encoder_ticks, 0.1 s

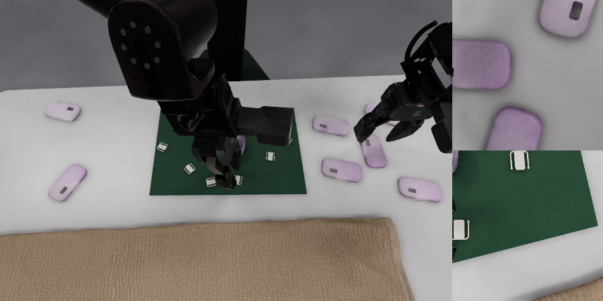R joints -85 -14 104 -74 -62 54 21, 494 0 32, 6 24 -97, 96 -26 0, 29. L joints -76 57 -94 -80 135 57 48, 417 325 24, 0 -1 -100, 2 -100 1, 60. Camera 715 -23 559, -47 1 -88, 4 100 -1
1085,1889,3226,1207,1338,2667,2292,29,1181,2697,975,1141,3589,2691,2589,60

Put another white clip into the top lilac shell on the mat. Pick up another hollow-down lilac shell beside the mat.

1091,1903,3228,1226,1342,2663,2295,29,1184,2691,972,1147,3564,2700,2572,60
